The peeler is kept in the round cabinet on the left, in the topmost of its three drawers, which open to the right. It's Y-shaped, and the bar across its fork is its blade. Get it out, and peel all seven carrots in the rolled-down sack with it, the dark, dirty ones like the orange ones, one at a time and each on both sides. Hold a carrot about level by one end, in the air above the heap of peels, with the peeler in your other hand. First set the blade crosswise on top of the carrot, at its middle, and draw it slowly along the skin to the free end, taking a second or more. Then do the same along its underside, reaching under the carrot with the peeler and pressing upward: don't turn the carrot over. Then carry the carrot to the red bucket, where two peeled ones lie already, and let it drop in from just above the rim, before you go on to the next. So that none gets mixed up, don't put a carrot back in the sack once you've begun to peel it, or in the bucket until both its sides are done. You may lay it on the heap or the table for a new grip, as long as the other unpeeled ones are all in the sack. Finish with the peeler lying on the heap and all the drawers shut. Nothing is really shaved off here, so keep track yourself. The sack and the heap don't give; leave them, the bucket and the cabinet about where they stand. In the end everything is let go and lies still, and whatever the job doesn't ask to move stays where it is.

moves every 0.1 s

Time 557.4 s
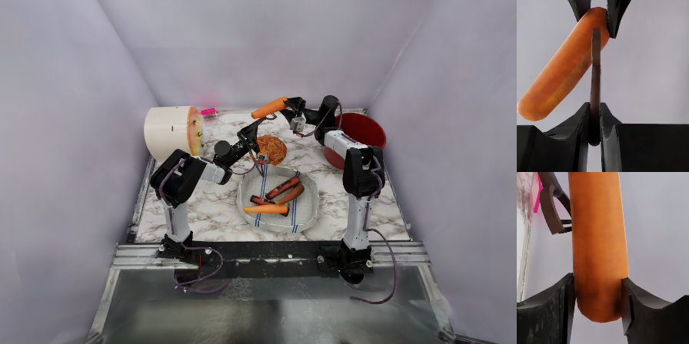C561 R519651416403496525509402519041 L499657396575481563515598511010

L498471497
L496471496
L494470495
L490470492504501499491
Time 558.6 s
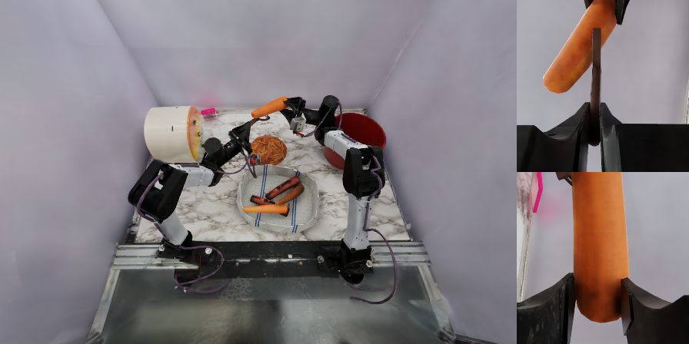C561 R519651416403496525509402519041 L491653391575488565513599503010

L480472480509501498491
L480472479509501498491
L480473480509501498491
L481476480509501498491
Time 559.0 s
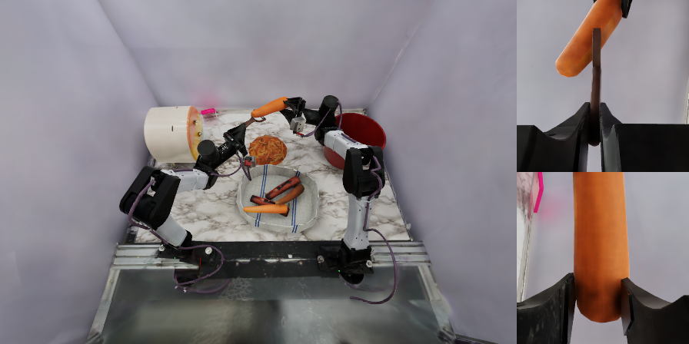C561 R519651416403496525509402519041 L487651388576488564513599503010

L481480480509501498491
L482487480508501498491
L482492480508501498491
L487493484507501498491
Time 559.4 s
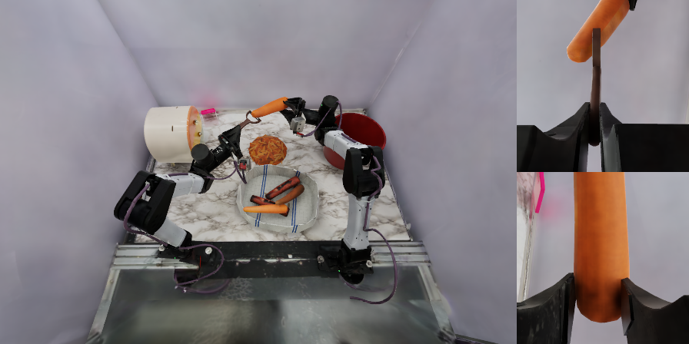C561 R519652416403497525509402520041 L482650385575485565514599507009

R500498500 L491493487506501499491
R500498500 L495493490504501499491
R500497500 L496493491504501499491
R500498500 L496493491504501499491
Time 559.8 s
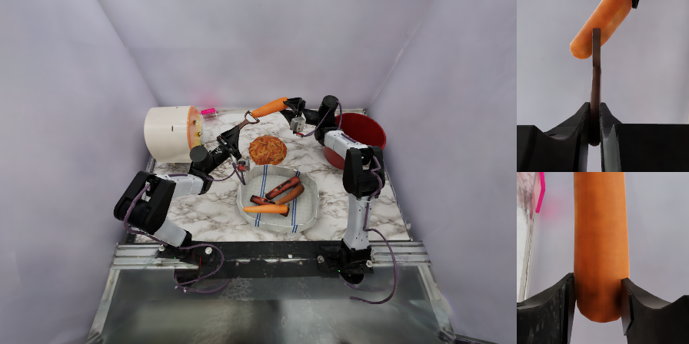C561 R519652416403497525508402520041 L481650384574484565514599508009

R500498500 L496493491504502499491
R500498500 L497493492504501500491
R500498500 L498494494
R500498500 L499494496
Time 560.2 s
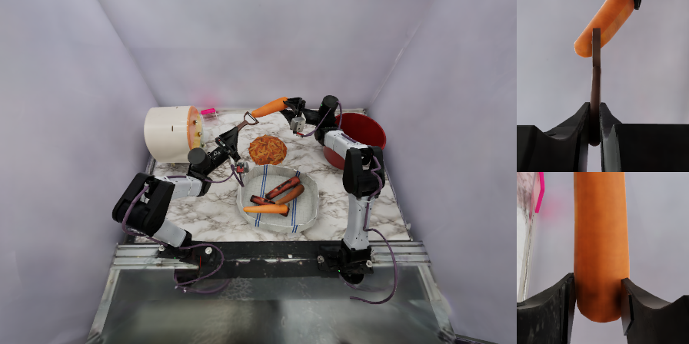C561 R519652416403497525509402520041 L480650382575483564515598509009

L500495498
L500496499
L500496500
L500496500
L501497500
L501497500
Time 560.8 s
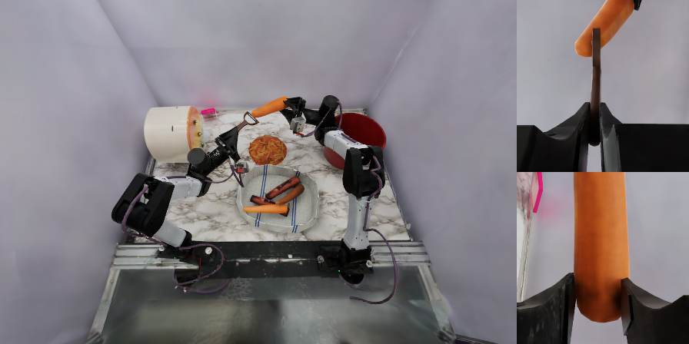C561 R519651416403496525509402519041 L480649382575482564515598510009

L500497500
L500497500
L500497500
L500497500
L500497500
L500497500
L500497500
L500497500
L500497500
L500498500
L492499495
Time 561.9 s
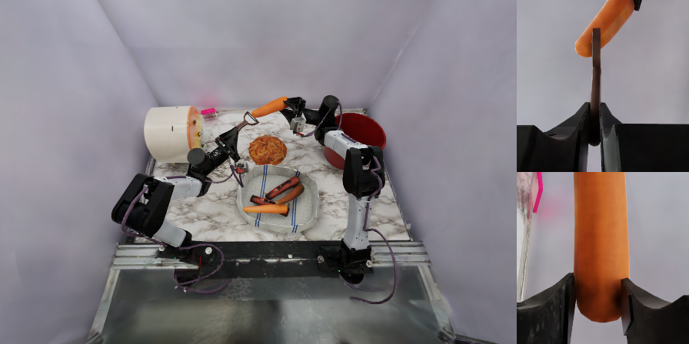C561 R519651416403496525509402519040 L480649382575482563514598510009

L485500489
L472500480499500499491
L464502473
R510501498496504501490 L465506479483502496491
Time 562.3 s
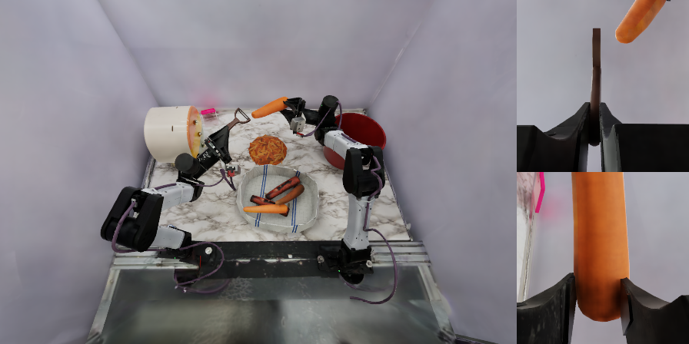C561 R519652416403497525508403521040 L471639374574473562516596522010

R519501495492508502490 L473518490465505494491
R535503489483516505490 L479525501449508491491
R550492485478522507490 L482533508439509489491
R561481483476527509490 L483538513433509488491
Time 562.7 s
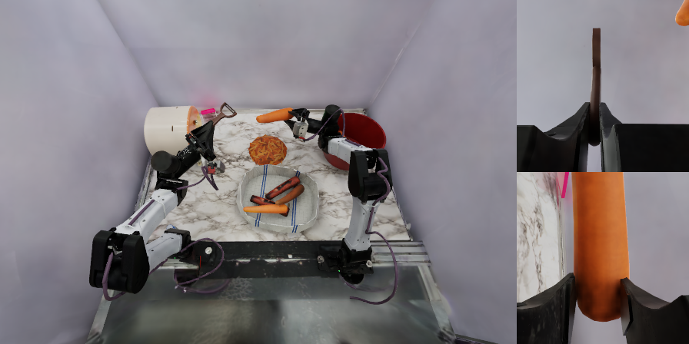C561 R528662412408504538513409540040 L462627370574476563525596506010

R565475484476529509490 L483546513429509487491
R563480484475529510490 L482549510427510486491
R561492483471529510490 L482548506427509484491
R560501483468529511490 L482544502427509483491
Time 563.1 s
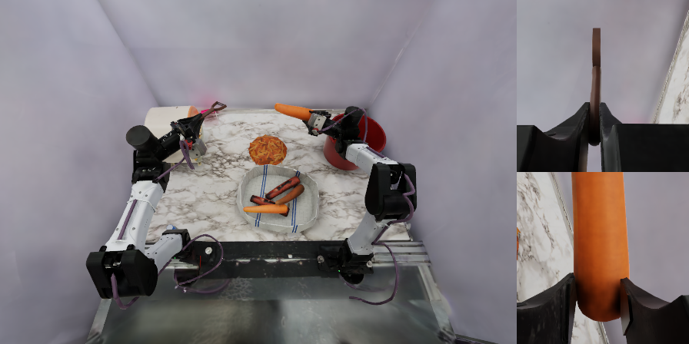C561 R547657407422511562532423554040 L454621372576495565534588467010

R560506482467529511490 L483543499427509482491
R561507480467529511490 L482542496427509481491
R561506478467528511490 L482540491427509479491
R560506477467528512490 L484537487428508478491
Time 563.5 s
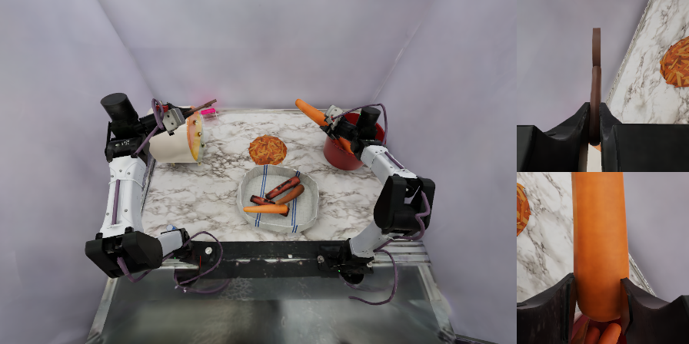C561 R567661401442530576555446564040 L446619375579513560541563434010

R559502478467528512490 L484532484429508477491
R558496480469528511490 L487530482437507479491
R557492479471528510490 L490527480443507480491
R556496478471528510490 L495527478451506482491
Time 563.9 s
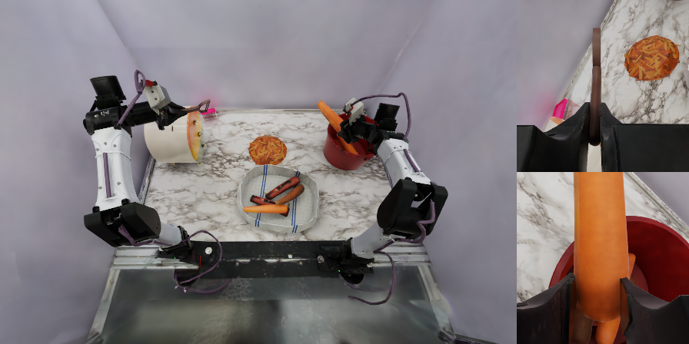C561 R586663395462552577576471558039 L440619376581524553543536417010

R556506477470528511490 L500526477459505483491
R553517479469526512490 L505525477466504485491
R549526479468525512490 L509524477472503486491
R536525483474520511490 L509519481477503488491
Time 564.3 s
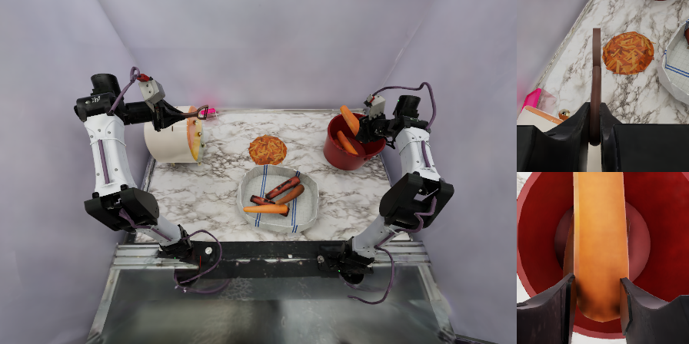C561 R602664390476568569590488543039 L439621374583528548543521412010

R523517486481515509490 L508516486480503488491
R509507492490508507490 L507514489482502489491
R502499499496504505490 L507515491482502489491
R500495505500502503490 L505515492483501490491
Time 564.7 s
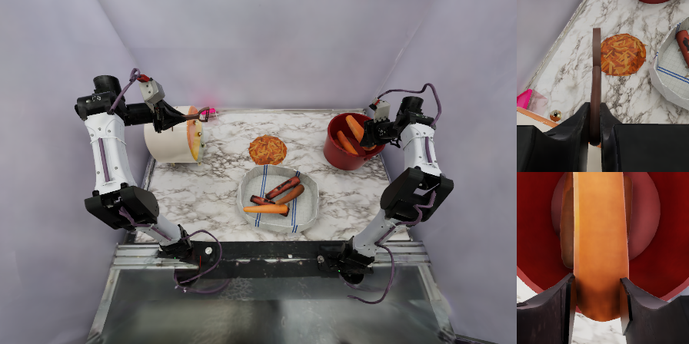C561 R608669385481579558595499533039 L440623373585528545542515411010

R500495508502501503490 L505512491485501492491
R501495510502501502490 L504507490488500494491
R500496510503501503490 L504503490491500496491
R500496509503500502490 L503501492494500497491
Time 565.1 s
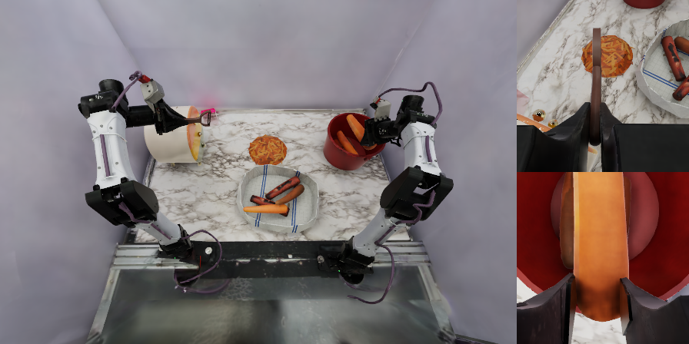C561 R608669386481579558595500531039 L441625371587527541542504409010

R499498506502500502490 L502501495496500498491
R499497506 L501500497
R499497505
R499497503
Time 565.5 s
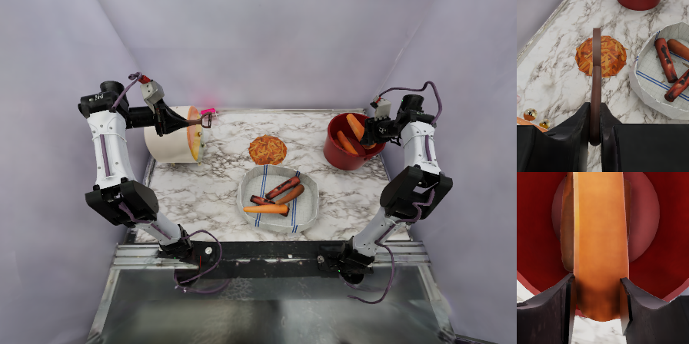C561 R608668386480579559595501531039 L441625370587527541542501409010

R499498502
R500498502
R501499501
R501499501
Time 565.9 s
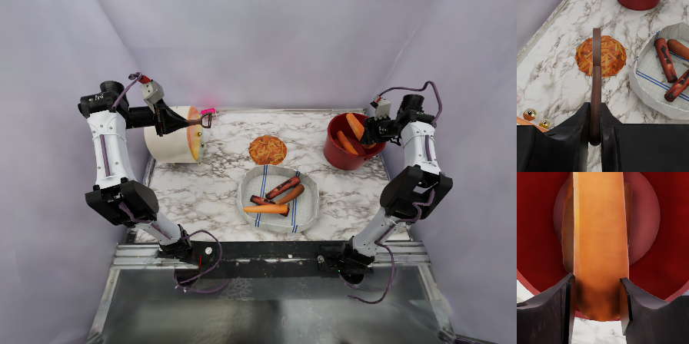C561 R608668387479578559595501531039 L441625370587527541542500409010

hold
hold
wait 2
R500500499500500500520
R500500499500500500520
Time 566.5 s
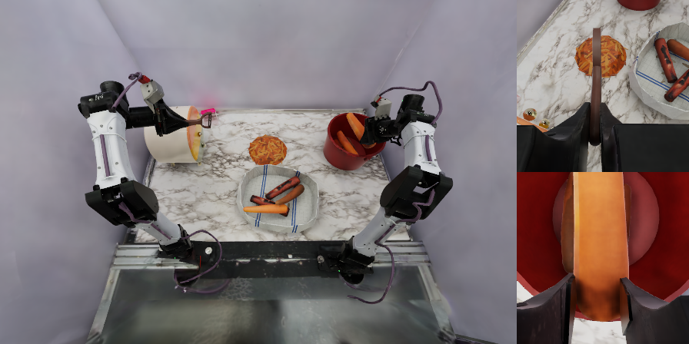C561 R608668388479577560595501532047 L441625370587527541542500409010

R500500499500500500519
R500502496
R500503494
R500503494
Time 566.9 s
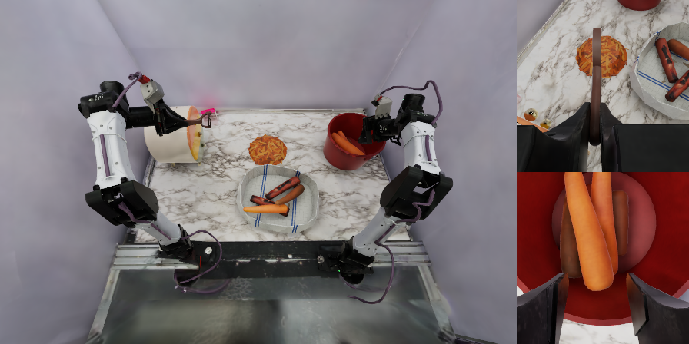C561 R608667389479576562595500532058 L441625370587527541542501409010

R500503494
R497503493497501500500
R495503493497502500500
R478499486496509501500
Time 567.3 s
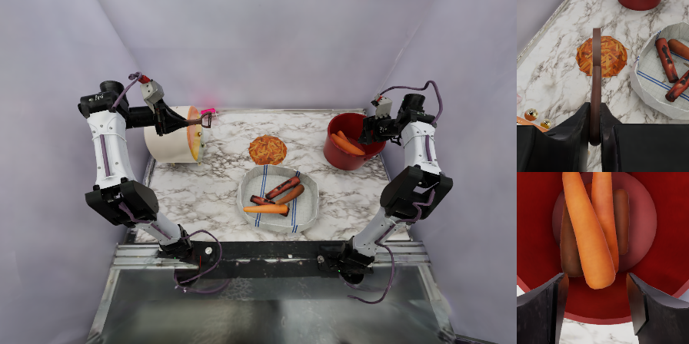C561 R608667388480576561595501531058 L441625370587527541542501409010

R461497478494515501500
R443494470493522502500
R433489471494525501500
R434495472495529501494
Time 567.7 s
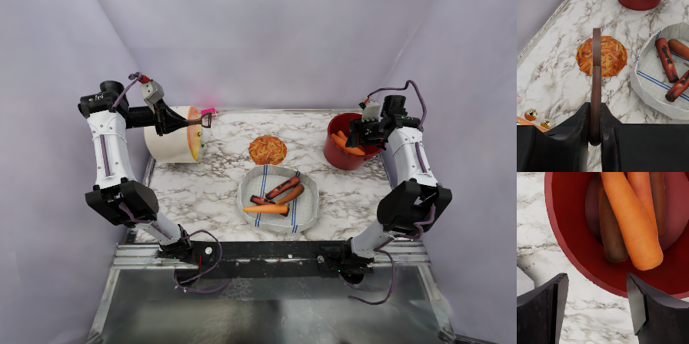C561 R590664379487580559598504517057 L441625370587527541542501409010

R440503471494532501494
R443514470493533501495
R445519470492533501500
R445521468492533500500
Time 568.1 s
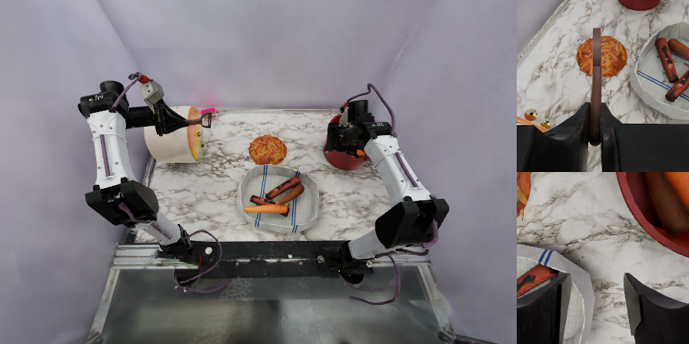C561 R567664371497583556600507496052 L441625370587527541542501409010

R446522466492533500500
R447522464492534499500
R448523463492534499500
R449525464491534498500
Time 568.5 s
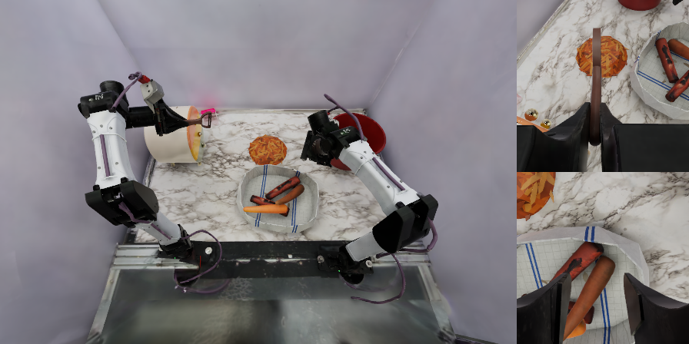C561 R546668360506586550596510473052 L441625370587527541542501409010

R448526466491534497500
R449526469492534496500
R451525468493534495500
R458531469493535495500
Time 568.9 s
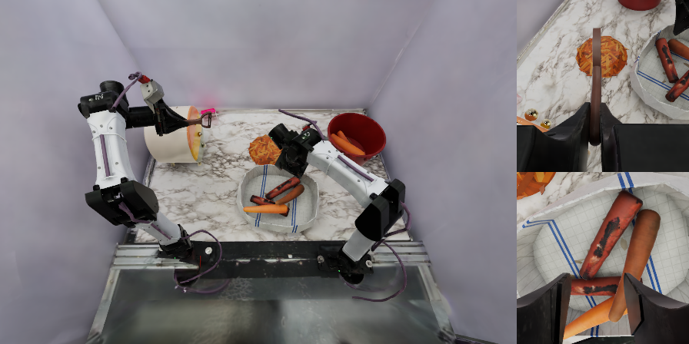C561 R524673351514591540586509449052 L441625370587527541542501409010

R464537471492536494500
R475547475492536494500
R482552479491536493500
R492546482493529494500
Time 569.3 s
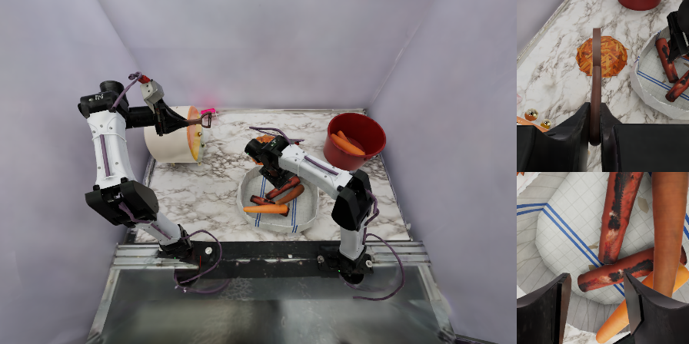C561 R513685346524593527566504425052 L441625370587527541542501409010

R497536486494523495500
R502522488496514495500
R506514489497508494500
R508512489497504493500
